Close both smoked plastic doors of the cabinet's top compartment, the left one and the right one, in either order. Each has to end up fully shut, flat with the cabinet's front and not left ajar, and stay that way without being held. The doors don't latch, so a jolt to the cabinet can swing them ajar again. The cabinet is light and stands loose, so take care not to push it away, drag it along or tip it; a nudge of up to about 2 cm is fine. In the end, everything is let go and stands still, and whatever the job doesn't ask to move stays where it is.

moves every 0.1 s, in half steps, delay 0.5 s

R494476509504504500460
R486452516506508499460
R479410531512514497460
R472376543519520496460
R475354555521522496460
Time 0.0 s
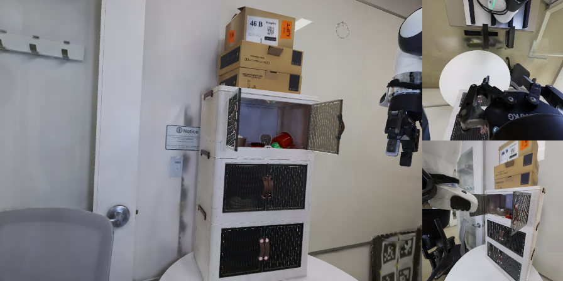C502 R609511389477596484419472448087e651418287

R480346559520524498460
R496352570519524496460
R508360582517526494465
R525378599517526494475
R542394615515526491485
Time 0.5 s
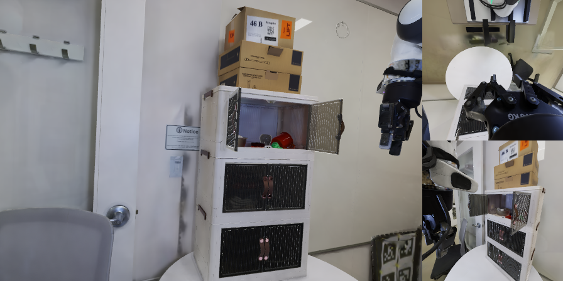C502 R606501395478597492416477451049e650418285

R552424616513524490495
R552446613510520489500
R551462612511520491500
R540476588509514492500
R541482587509514492500
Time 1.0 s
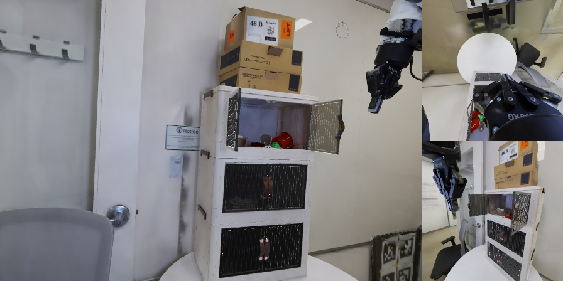C502 R605476409478597511410483461003e649417286

R544484588512516493500
R550484598514518492500
R544486581510514494500
R542492585510514494500
R542494592512514493500
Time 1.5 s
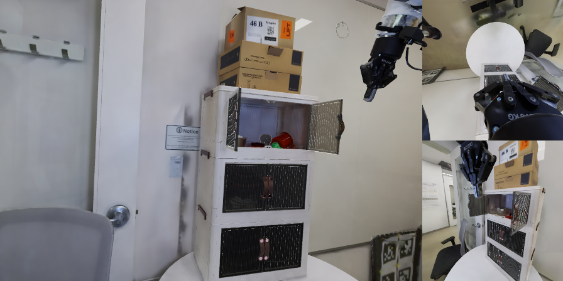C502 R612467425482596520406489469000e643414294

R543496602514516492500
R536498583509514492500
R532500588509514492500
R526498589510514494500
R524496590512514493500
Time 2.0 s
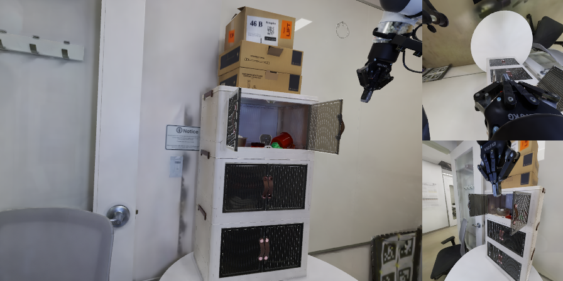C502 R618466439485595528403492476000e640412301

R521498585510514494500
R517498567507512496500
R512496558505508497500
R507492550503506498500
R505490546503506498500
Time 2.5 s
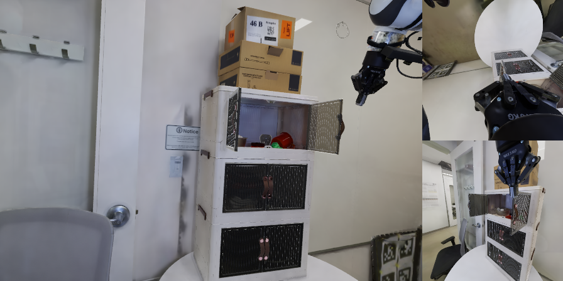C502 R623466452489593535402495482000e637411310

R502490541503506501500
R501492539
R498494539
R498494539
R497494537
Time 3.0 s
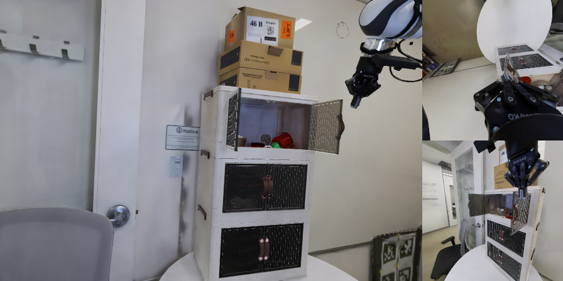C502 R624467462493592538401498486000e634411316

R498494532
R499494526
R501494521
R500492516
R501492513
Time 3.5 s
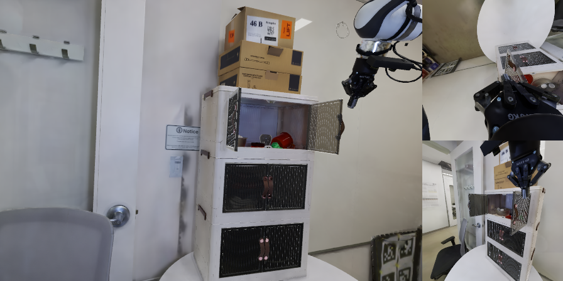C502 R624467466494592539401499488000e632411320

R501494513
R500496512
R501498509
R500500504
hold
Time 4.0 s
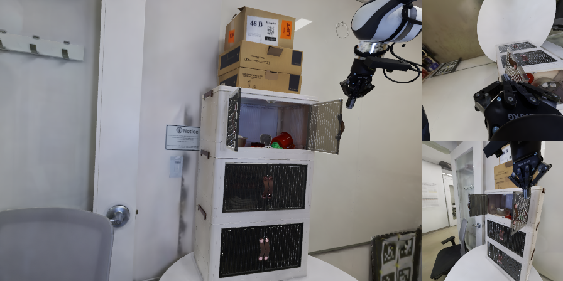C502 R624466468494592539401499488000e631412322

hold
hold
hold
R479504489
R459508483
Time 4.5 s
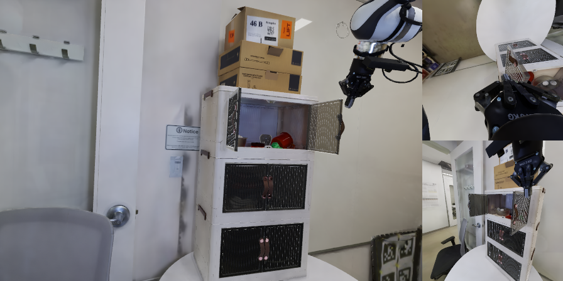C502 R624466470494592540401498489000e631412324

R430510477506500499500
R411512472512500500500
R430510473512502500500
R430508473516502500500
R427504476519504500500
R428502478519504500500
R419504486519502500500
R414504494522502501500
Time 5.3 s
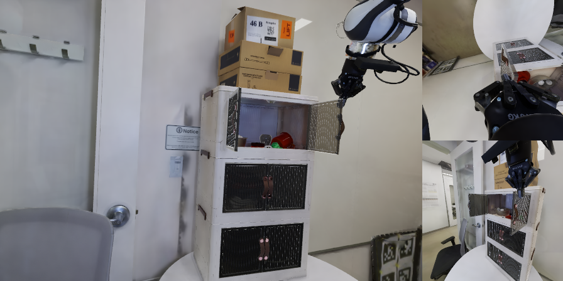C502 R615467470493591542401498488000e630412323

R420504499521502499500
R418504508522502501500
R418504519523502500500
R424506525522502501500
R422508538522502501500
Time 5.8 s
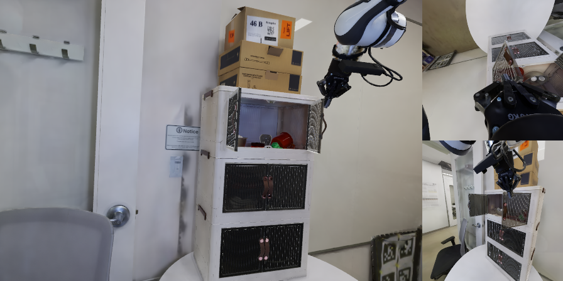C502 R599467470492585552401498488000e629411321

R422508545522502501500
R429506548521502499500
R431502556519502500500
R436498560519502500500
R444496558516502500500
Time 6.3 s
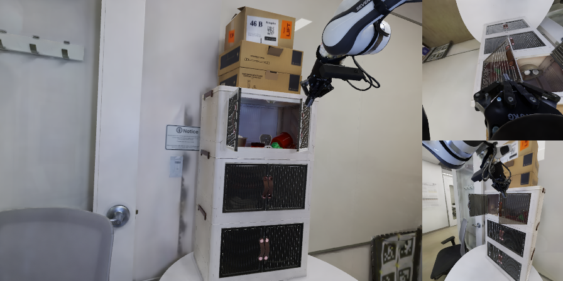C502 R586466474491578561401498488000e627412322

R453496554512500500500
R460494545507500500500
R466494540
R469492533
R473494521
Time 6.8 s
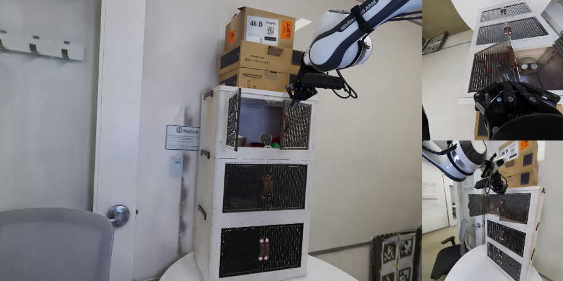C502 R575467484491571570401499488000e621414330

R475496517
R476498515
R476498515
R477498516
R476498515
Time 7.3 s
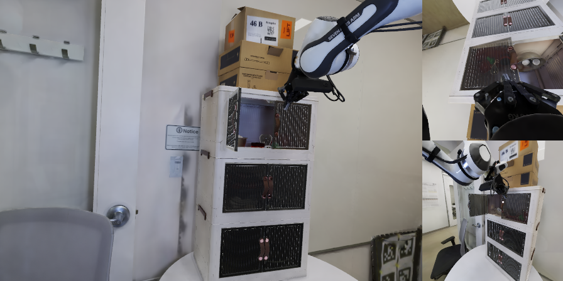C502 R571467491491569572401500488000e618416336

R480500510
R481500504
R481500504
R481500504
R481500504
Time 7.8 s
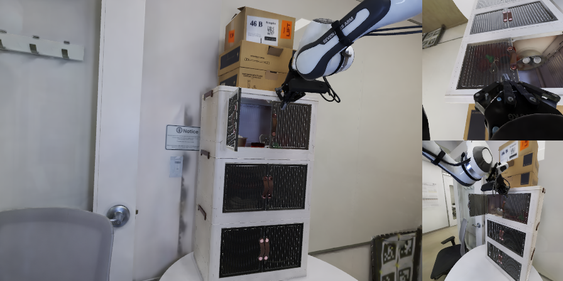C502 R570467495491568573401499488000e616417339

R481500504
R481500504
R484500505
R484500505
R484498505
R484498505
R484498505
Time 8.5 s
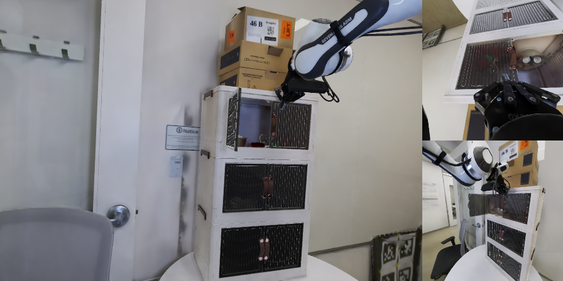C502 R570467495491569572401500489000e616417340

R484498505
R485500498
R486500488
R483500468
R480500447
R470500420
R472500396502498499500
R477500381
R476500372500496500500
R475502370500494500500
R474506368500494500500
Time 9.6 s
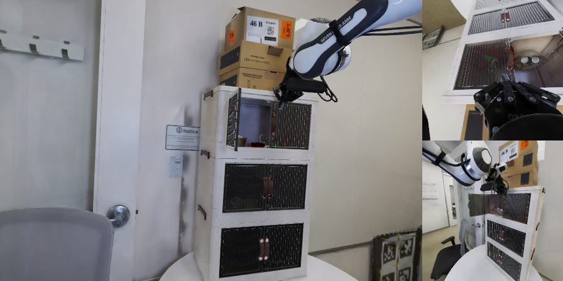C502 R567467494491569572401499488000e616417339

R486508392
R482508394499494498500
R480508393
R471510387499494498500
R481510404
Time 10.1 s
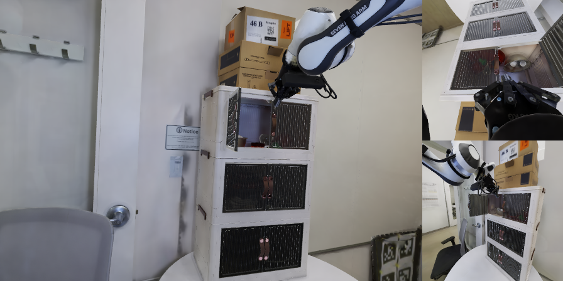C502 R558466479489568573401499486000e619414330

R480510402
R479508400500496496500
R471508394500496496500
R482508408
R482508408500498496500
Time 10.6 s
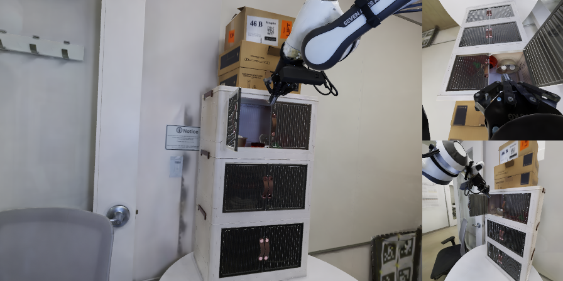C502 R550466466485568572402498482000e622412322

R479508407502498496500
R469510402502496496500
R479510415
R477510416500498496500
R474508418501498495500
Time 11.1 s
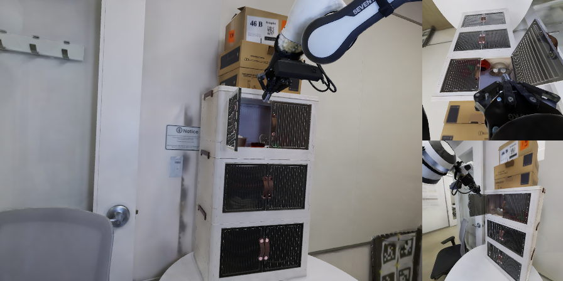C502 R540466452482568571402497478000e624411316

R465508411501496495500
R476508426
R474506429
R468506433502500496500
R460506433
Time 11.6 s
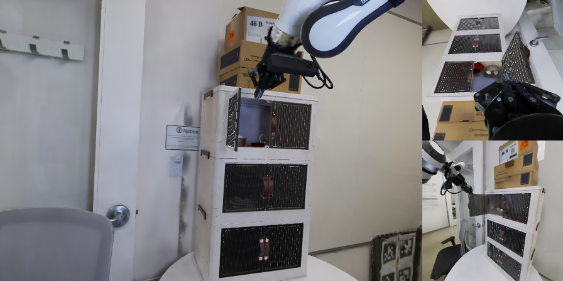C502 R531466442480568570403497475000e625411313

R445502447
R432500464504502495500
R447500483504502495500
R448504515504502495500
R449504540505502497500
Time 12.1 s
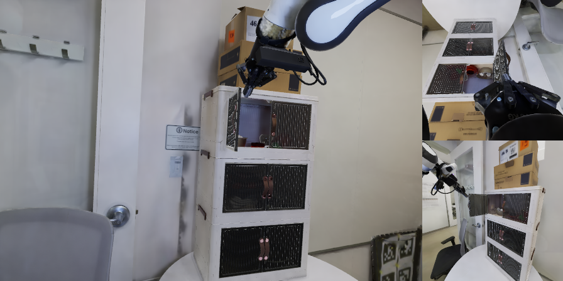C502 R521467431478569569404497472000e624411311

R468502566505504497500
R484502582504504495500
R524502582504504495500
R556498573504502495500
R581496549506498494500
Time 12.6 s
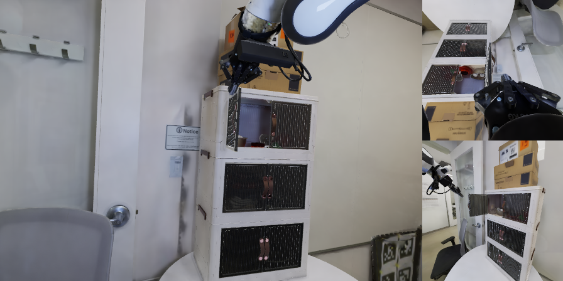C502 R509467426477569569404497471000e620411314

R593494526505496497500
R602498510502496496500
R610502501501494497500
R590502487501494497500
R589504493502494499500
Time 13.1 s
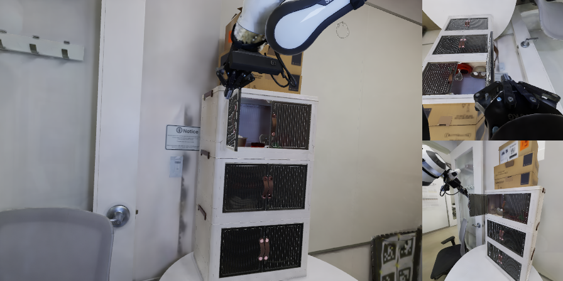C502 R509468440480569569403497475000e614413322

R590506502502494499500
R587508505502494499500
R590508518
R588508526
R580506528
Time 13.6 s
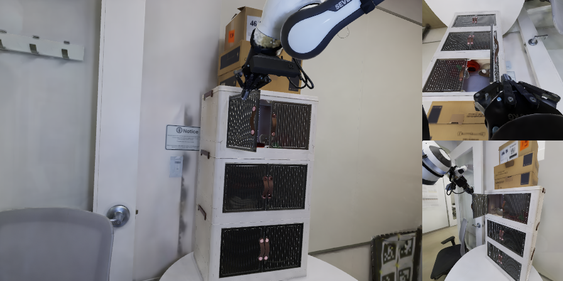C502 R523466448481569570403498475000e619412320

R575506539
R567506546502494499500
R560508548502494499500
R549508561
R541506571
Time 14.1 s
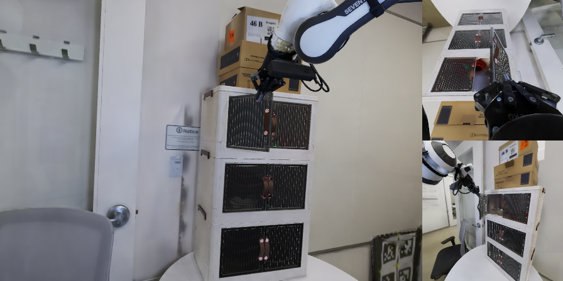C502 R537466455481569570403498475000e622411319

R532502576
R522502583
R515500582
R508500575
R503498566
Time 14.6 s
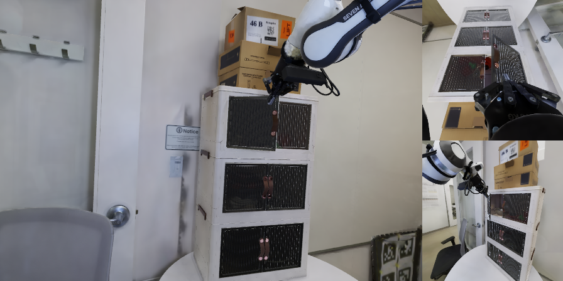C502 R550467467480569570403498474000e622412323

R501498556
R500496547
R501496537
R503496524
R502498520
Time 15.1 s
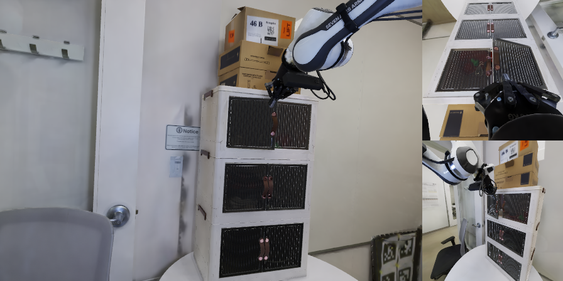C502 R553467481480569569403498474000e618414332

R503498517
R503498517
R503498517
R505498516
R505498509
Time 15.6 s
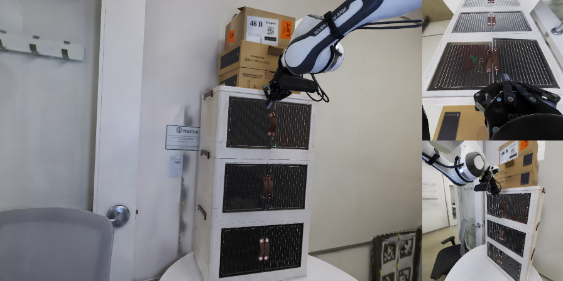C502 R552467488479568570404498474000e614417338

R505498509
R505498509
R505498509
R505498509
R505498509
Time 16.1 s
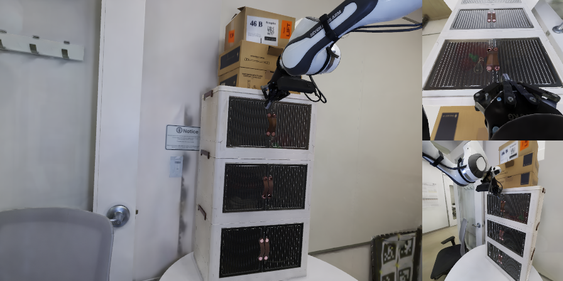C502 R552467490479568570404498473000e613418340

R505498509
R505498509
R505498509
R505498509
R505498509
R505498509
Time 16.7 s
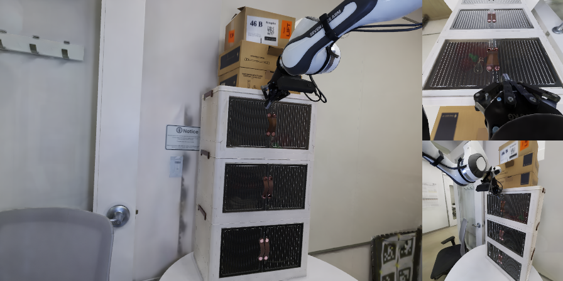C502 R552467490479568570404498473000e614417339

R505498509
R507498500
R510498494
R513494478
R518492464
R525480438501500497540
R532470410501500497540
R533474405501500497540
R535472392499500498540
R535476392497500499540
R536480397496502498540
R532484403496502498540
R527494421496502498538
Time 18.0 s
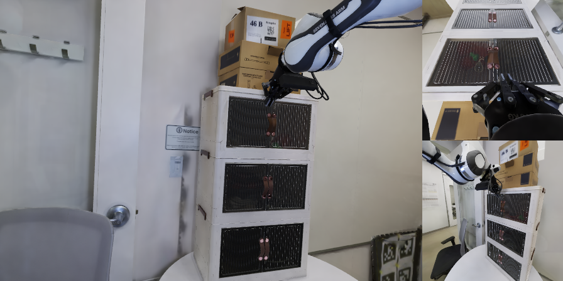C502 R553464488479567571404499472017e615416337

R526490416496502498528
R528482408496502498519
R526488419496502498510
R521494431
R519506446
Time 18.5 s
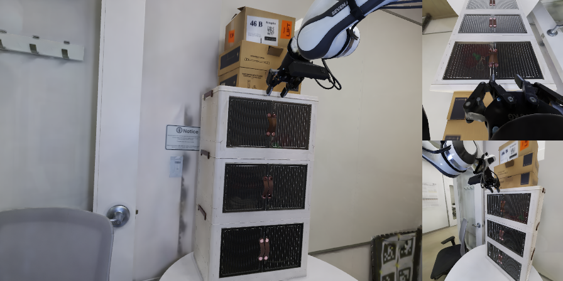C502 R556457477478567571404499472063e621413327

R515514458
R512518462
R511516465
R511514468
R509510473
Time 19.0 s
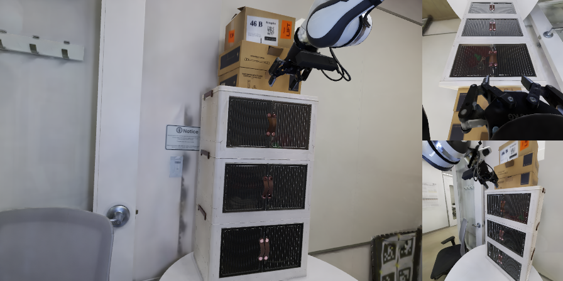C502 R558452470478567571404499472087e625411320

R507506484
R503504493
hold
R499500505
R498500508
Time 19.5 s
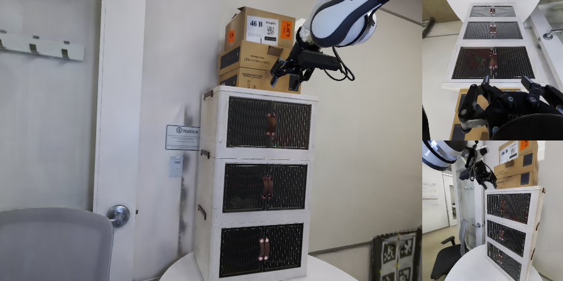C502 R560454466479568570404499473087e627411317

R498500508
R498500508
R498500508
R498500508
R498498508
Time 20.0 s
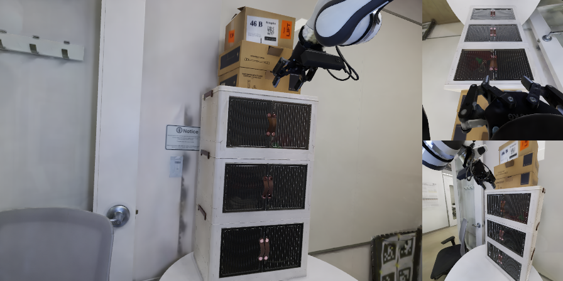C502 R560455464480568570404499473087e628411315

R497498507
R497496507
R497496507
R498496504
R498498504
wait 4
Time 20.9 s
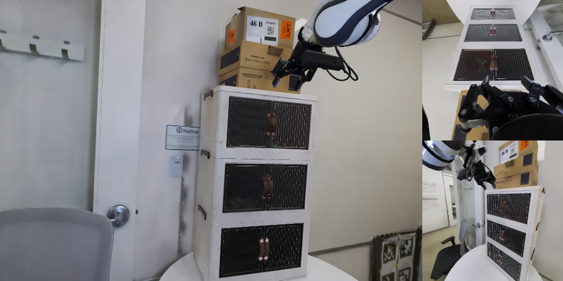C502 R560455464480568570404499473087e628411316

hold
hold
hold
hold
hold
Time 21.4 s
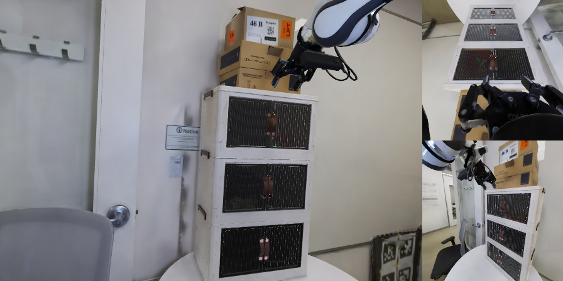C502 R560455465480568570404499473087e627411316

hold
hold
hold
hold
hold
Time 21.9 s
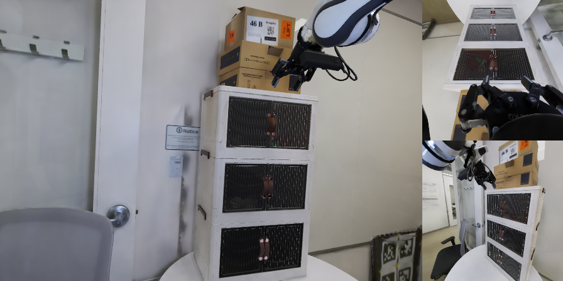C502 R560455465480568570404499473087e627411316

hold
hold
hold
hold
hold
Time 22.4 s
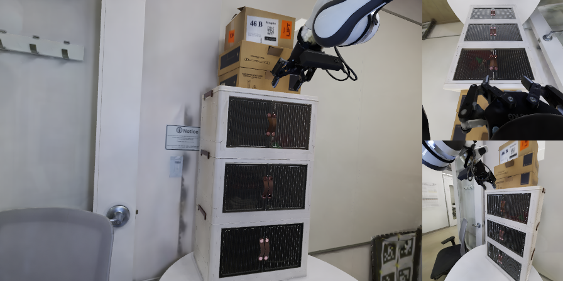C502 R560455465480568570404499473087e627411316

done
